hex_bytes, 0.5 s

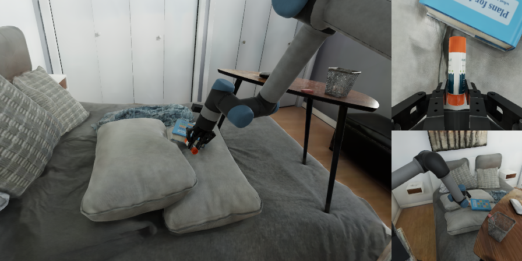R 27 493 864, -31 94 10, 89 26 37, 25. Camera 243, 3 44 90, 100 -7 0

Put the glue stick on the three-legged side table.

9F89415C174E826934FEA
